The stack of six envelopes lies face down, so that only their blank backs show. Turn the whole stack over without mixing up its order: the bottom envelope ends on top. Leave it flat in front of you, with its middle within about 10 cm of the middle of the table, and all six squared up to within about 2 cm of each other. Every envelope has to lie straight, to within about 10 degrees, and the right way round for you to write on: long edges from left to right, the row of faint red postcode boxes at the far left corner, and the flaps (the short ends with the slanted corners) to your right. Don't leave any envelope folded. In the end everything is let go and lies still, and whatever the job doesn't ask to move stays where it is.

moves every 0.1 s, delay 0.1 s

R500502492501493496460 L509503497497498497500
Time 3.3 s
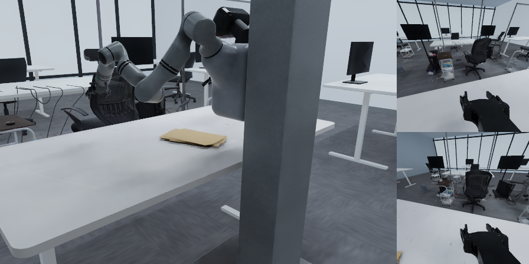C517 R512564695432561541551498586058e590541624 L391562586461559570587500549065e462544507

R500505483502487491460 L518505493494495494500
R500507476502485490472 L528508492493495494500
R500507472503485491490 L532510490493496494500
R500504481502491494500 L522509493495498495500
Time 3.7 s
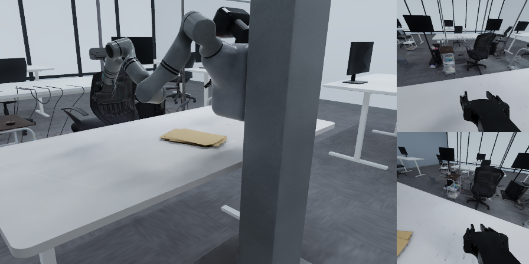C517 R512567686433568530532490594024e591539626 L402565583462568562584497554065e463545508

R501506481501491493500 L521508492495497495500
R501508475502488491500 L529509490494495494500
R499505481502491494500 L523507494495498496500
R500505481502491494500 L522508493495497496500e502501498
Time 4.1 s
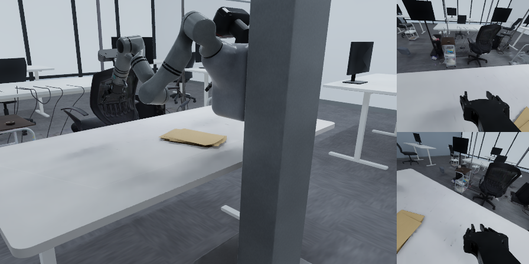C517 R512569678436574523519486597024e592538627 L410568579463574556581496558065e465546510

R500508474503487492500 L528509490494495495500e502501499
R499506480502490494500 L520508492495498497500
R500506481501491494500 L521509492496497496500
R500508475502487492500 L529511489494495494500
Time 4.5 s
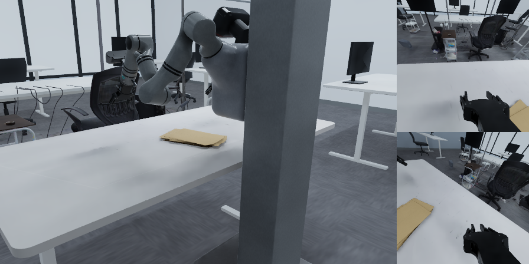C517 R513573670441579516503483598024e592537627 L419571576465580549577495564065e466546510

R499506480502490494500 L523508493495497495500e497498498
R499506481502490494500 L521507494496497496500e493497495
R500509475503487492500 L525510488494496495500
R500506482502491494500 L520508491495498496500
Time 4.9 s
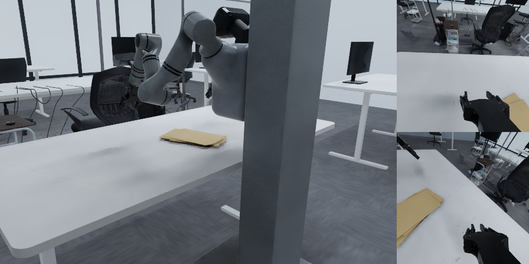C517 R513576659448585509484480597024e591536629 L430575572469586540572494569065e466546510

R500506482502491494500 L522508494496497496500
R500510475502487492500 L528511491494495494500e496497501
R499507481502490494500 L522508494495498495500e490494495
R499507481502490494500 L518507492495499497500
